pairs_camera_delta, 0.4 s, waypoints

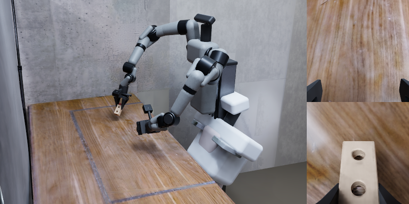R -204 31 2079, -21 97 13, -93 -24 28, 30. L -48 140 1775, -37 23 90, 91 -8 40, 69. Camera 824, 0 -94 -34

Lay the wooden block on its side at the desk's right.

R: position x=-44 y=+4 z=+36 rotation rx=-18.1 ry=+13.3 rz=+14.8 grip=-30 | L: position x=+0 y=+0 z=+0 rotation rx=+0.0 ry=+0.0 rz=-0.1 grip=+1
